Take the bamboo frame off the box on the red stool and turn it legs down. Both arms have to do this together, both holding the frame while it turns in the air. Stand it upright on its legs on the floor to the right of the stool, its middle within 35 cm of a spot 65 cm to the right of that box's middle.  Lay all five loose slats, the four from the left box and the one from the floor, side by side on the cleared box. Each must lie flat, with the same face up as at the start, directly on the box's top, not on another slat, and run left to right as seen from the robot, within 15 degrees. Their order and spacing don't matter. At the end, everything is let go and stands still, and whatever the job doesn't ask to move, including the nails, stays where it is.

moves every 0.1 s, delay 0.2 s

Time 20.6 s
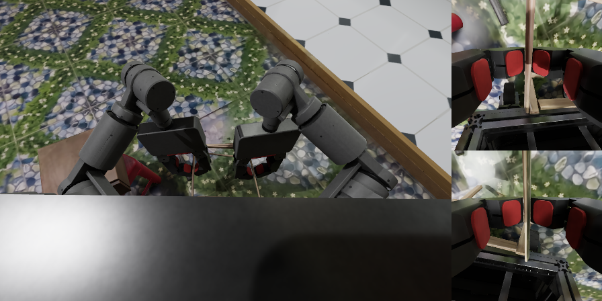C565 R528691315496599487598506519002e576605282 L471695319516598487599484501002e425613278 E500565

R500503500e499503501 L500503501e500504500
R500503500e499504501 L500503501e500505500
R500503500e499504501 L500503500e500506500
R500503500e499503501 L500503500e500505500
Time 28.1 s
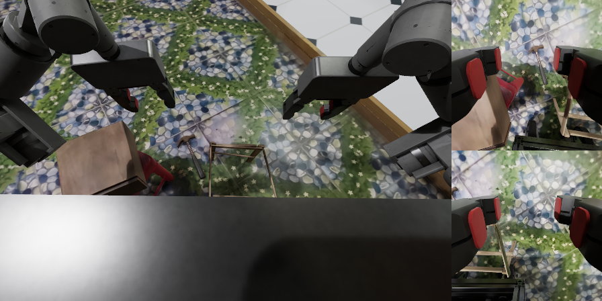C565 R566648354501596528600500499106e612587300 L437648363498596528600500509106e391583308 E500565

B498521503
B498521503
B498521503
B498521503
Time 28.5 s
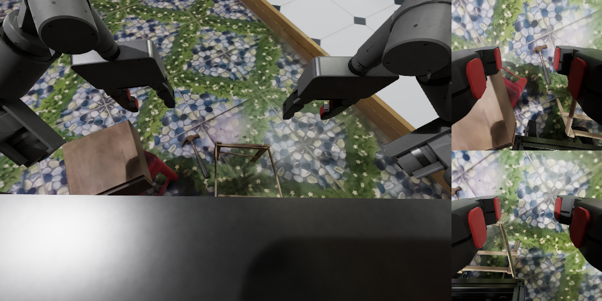C564 R567645358501596528600500499106e612584304 L437646367498596528600500509106e392580312 E500565

B498521502
B498520502
B499520502
B499520503
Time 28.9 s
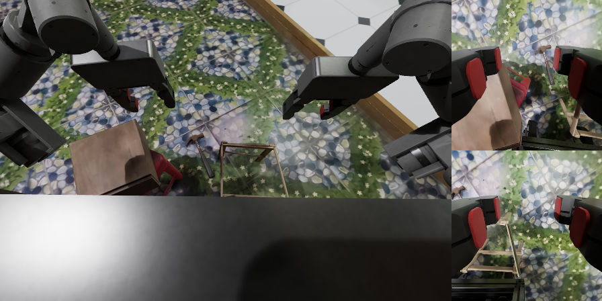C565 R568649354501596528600500499106e613588300 L438649363498596528600500509106e392584308 E500565

B498521503
B498521502
B498521503
B498521503
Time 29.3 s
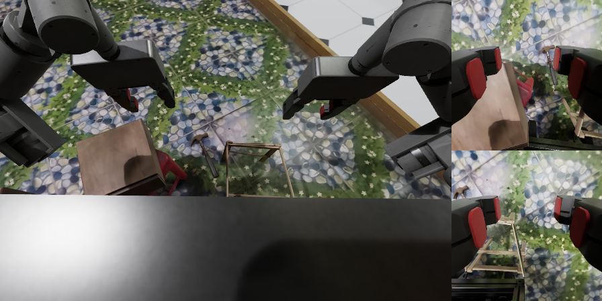C564 R567647357501596528600500499106e612586304 L437647367498596528600500509106e391582312 E500565

B498521503
B498521502
B498521502
B498520503
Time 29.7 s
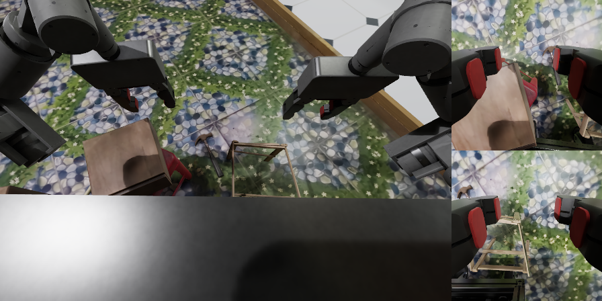C564 R562649359501596528600500498106e607588306 L433649369498596528600500509106e387584315 E500565

B498520503
B498520503
B499521502
B499521502
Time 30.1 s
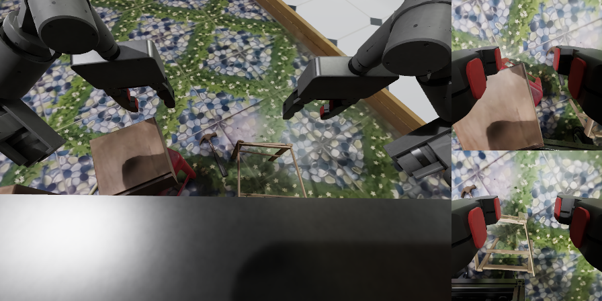C565 R565648353501596528600500498106e610587299 L435648362498596528600500509106e389582308 E500565

B499521503
B499521503
B499521503
B499521502
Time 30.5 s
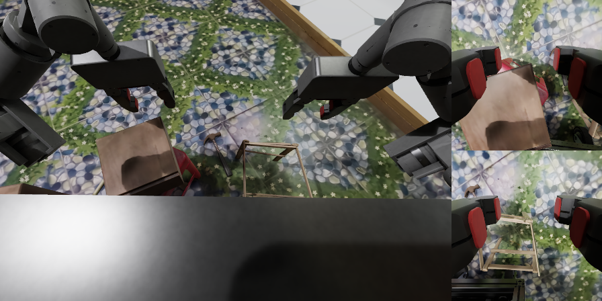C564 R567648357501596528600500498106e612587303 L438648366498596528600500509106e392582312 E500565

B499521502
B499521503
B499521503
B499520503
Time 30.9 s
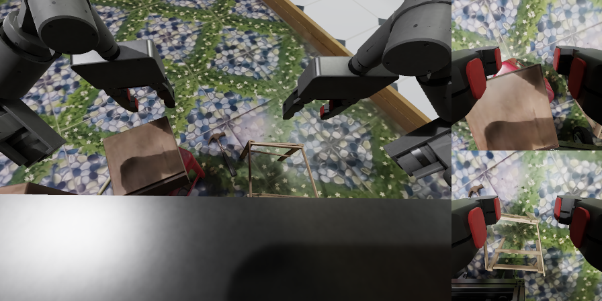C565 R567648355501596528600500498106e612587301 L437648365498596528600500508106e391583311 E500565

B499520503
B498520502
B498521502
B498521503
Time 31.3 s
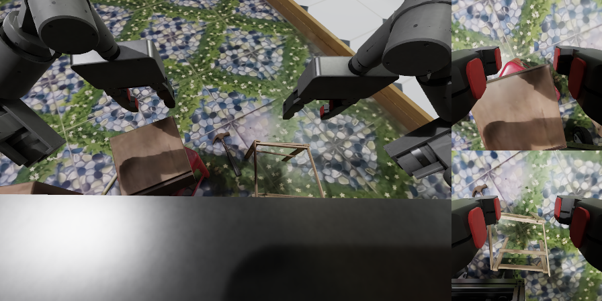C565 R565648358500596528600500500106e610587305 L435648366497596528600500510106e390583311 E500565

B499521503
B499521503
B499521502
B499521502
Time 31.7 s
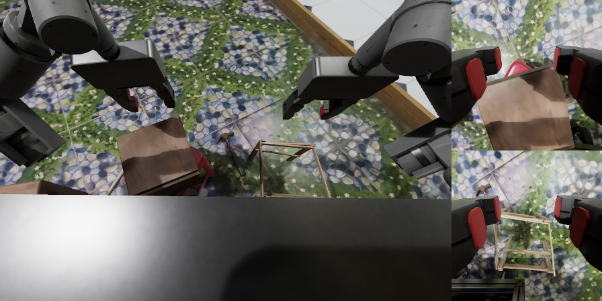C564 R561648357501596528600500498106e606587304 L432648367498596528600500508106e386583313 E500565

B499521502
B499521503
B499521503
B499521503
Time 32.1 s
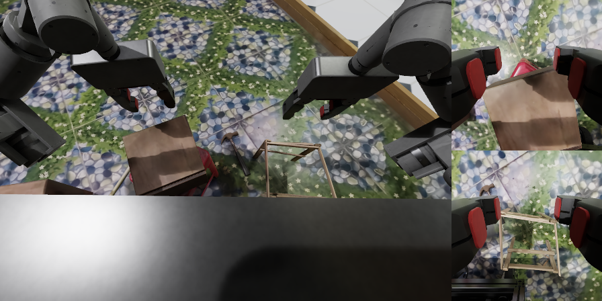C565 R568647350501596528600500498106e613586297 L438647360498596528600500509106e393581306 E500565

B499520503
B499520503
B499520502
B499521502
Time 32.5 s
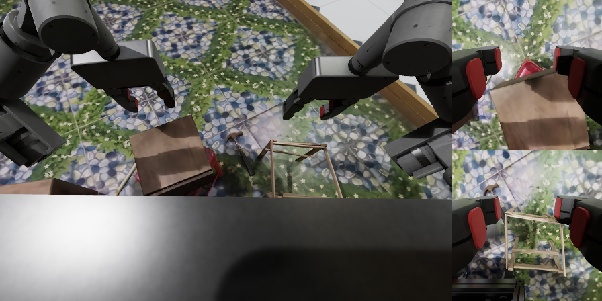C564 R565650351501596528600500499106e610589298 L435650360498596528600500509106e390585306 E500565

B499521502
B499521503
B499521503
B499521503
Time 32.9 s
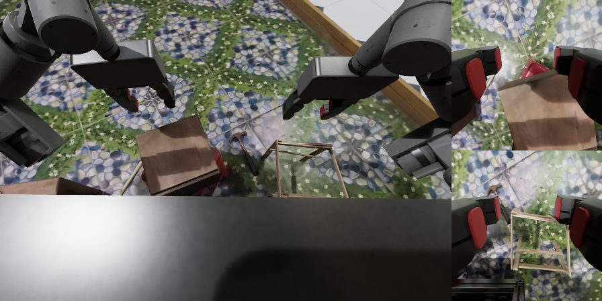C564 R571644355501596528600500498106e616583302 L442644365498596528600500508106e396579311 E500565

B499521503
B499521502
B498521502
B499516502
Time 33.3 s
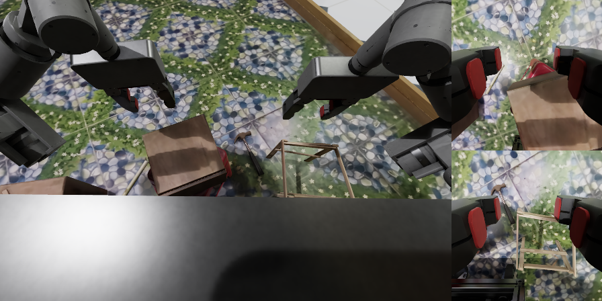C565 R565648356500596528600500500106e611587303 L436648364497596528600500510106e391583309 E500565

B499511501
B500506501
hold
hold
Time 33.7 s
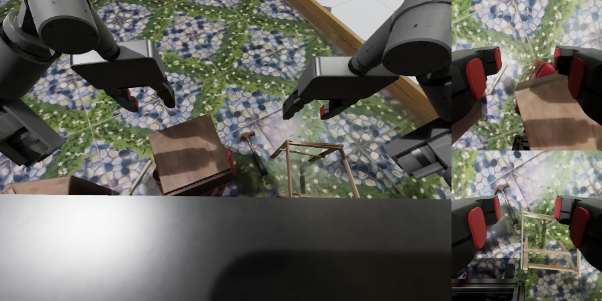C565 R567648356501596528600500498106e612587302 L438648366498596528600500508106e391583312 E500565

hold
L488503491499504500500
L476506482498508501500
L461512472496512502500
L454515466494514501500
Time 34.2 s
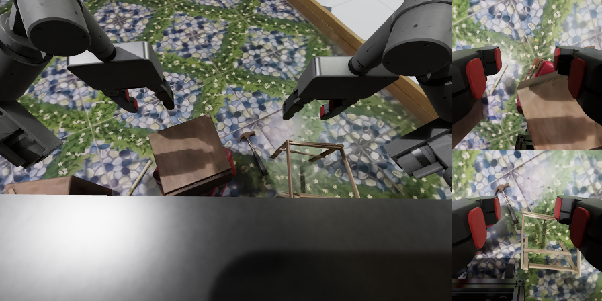C565 R567648356501596528600500498106e612587302 L434649363499596527600500502106e386585310 E500565

L451524464494514501500
L455529466495514501500
L460538469495513501500
L464544473495512501500
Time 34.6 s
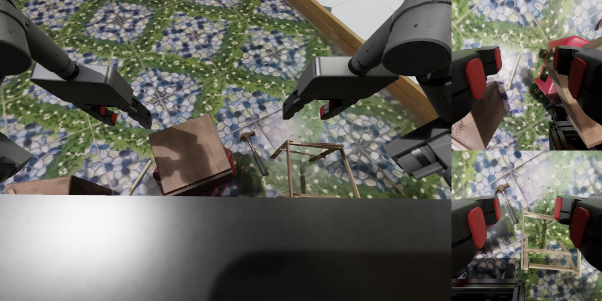C565 R567648356501596528600500498106e612587302 L415658349502598520598502480106e367591301 E500565

L471550477496510501500
L476554481497508501500e468509464
L482559486498507500500e477511467
L486560490498506500500
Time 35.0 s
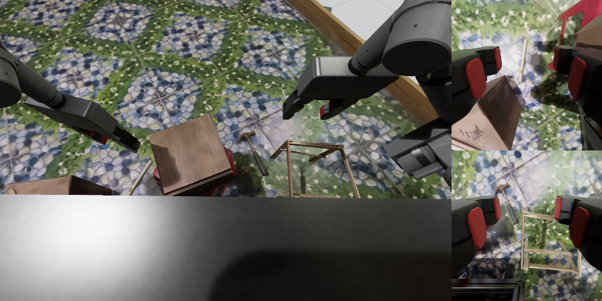C565 R567648356501596528600500498106e612587302 L403678340504599513594501465106e353597287 E500565

L490561492498504500500
L492562493498504501500
L492562493498504501500
L493561494499504500500
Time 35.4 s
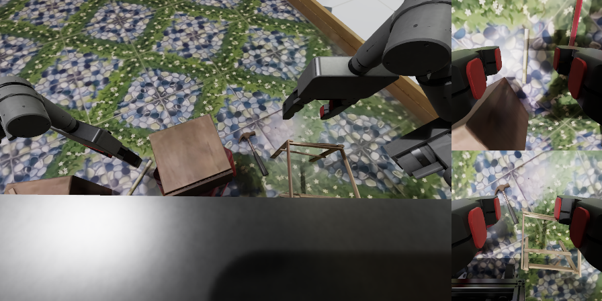C565 R567648356501596528600500498106e612587302 L397703337504599510591501458106e348603276 E500565

L494560495499503500500
L495558495499502500500
L499550497
L500544499
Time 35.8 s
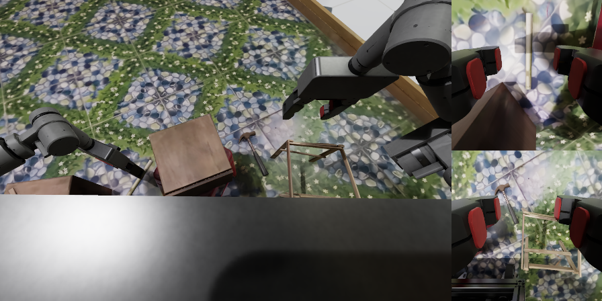C565 R567648356501596528600500498106e612587302 L395728335504600508589500454106e351609271 E500565

L501531501
L501520500
L501513500
L501510500
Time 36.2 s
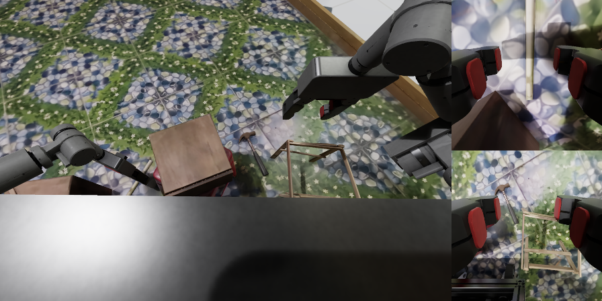C565 R567648356501596528600500498106e612587302 L394742335504600508589500454106e355613269 E500565

L500506500
L500502500
hold
hold
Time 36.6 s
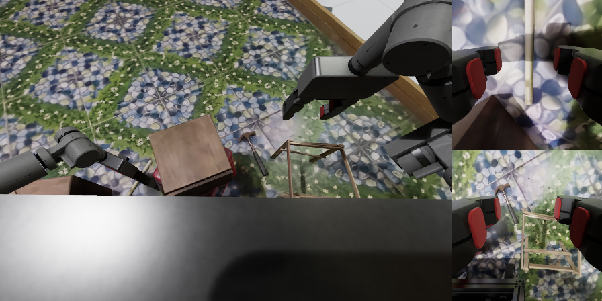C565 R567648356501596528600500498106e612587302 L395744335504600508589500454106e356614269 E500565

L500502499
L500503499
L500504498500501500500
L501504498
L501504498
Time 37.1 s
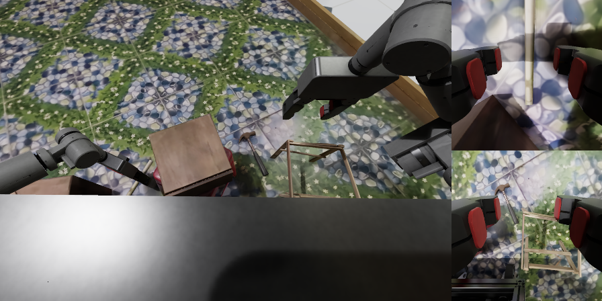C565 R567648356501596528600500498106e612587302 L395745335504600508589500453106e356614269 E500565

L500502499
L500502498
L500503498
L500504498
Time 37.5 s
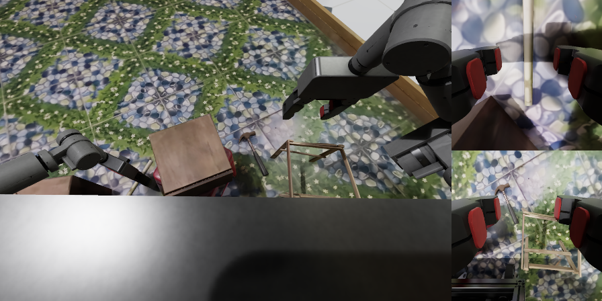C565 R567648356501596528600500498106e612587302 L395746334504600508588500453106e356614269 E500565

L500504499
L500504499
L500504499
L500504499
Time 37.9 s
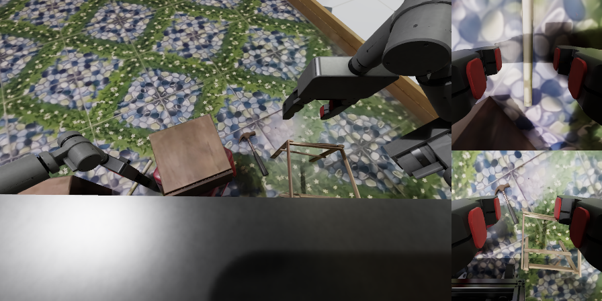C565 R567648356501596528600500498106e612587302 L395748333504600508588500453106e357615268 E500565

L500502499
L500502499
L500502500
L500502500
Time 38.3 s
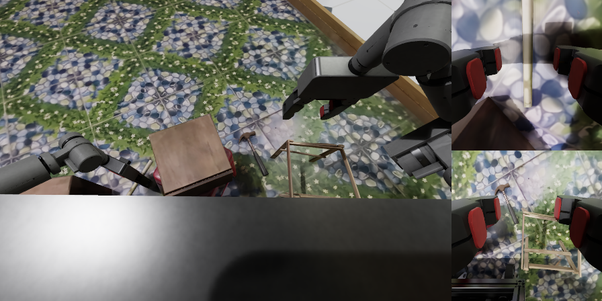C565 R567648356501596528600500498106e612587302 L395749333504600508588500453106e357615268 E500565

hold
L500501500
L500501500
L500502500
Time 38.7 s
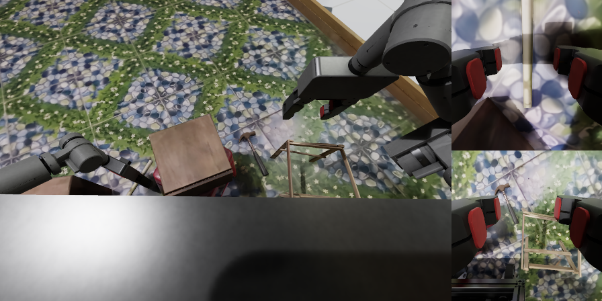C565 R567648356501596528600500498106e612587302 L395749333504600508588500453106e357615268 E500565

hold
hold
L500501500
L500502500
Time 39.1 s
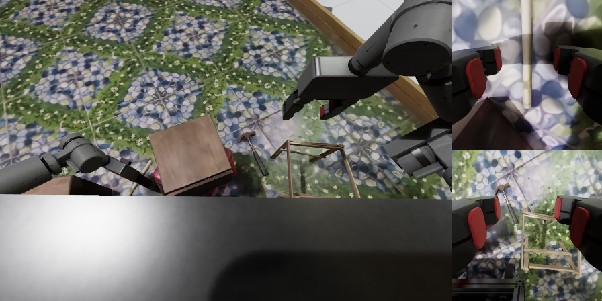C565 R567648356501596528600500498106e612587302 L395750333504600508588500453106e358615268 E500565

L500502500
L500500500
hold
hold
hold
